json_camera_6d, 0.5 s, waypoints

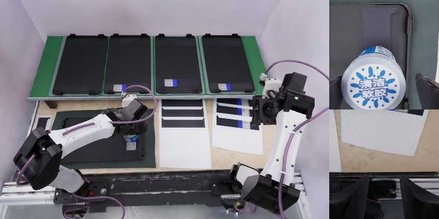R 345 42 841, -4 8 100, 100 -2 4, 41. L -141 82 975, -3 -3 100, 100 -3 3, 89. Camera 963, 3 -50 -87
{"right": {"position": [0.345, 0.042, 0.841], "rotation": [-0.020, -0.997, 0.077, 0.999, -0.017, 0.041], "gripper": 0.041}, "left": {"position": [-0.141, 0.082, 0.975], "rotation": [-0.028, -0.999, -0.034, 0.999, -0.029, 0.029], "gripper": 0.089}}

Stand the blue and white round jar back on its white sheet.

{"right": {"position": [0.345, 0.042, 0.841], "rotation": [-0.020, -0.997, 0.079, 0.999, -0.017, 0.041], "gripper": 0.040}, "left": {"position": [-0.147, 0.092, 0.987], "rotation": [-0.015, -1.000, 0.001, 0.999, -0.015, 0.036], "gripper": 0.090}}
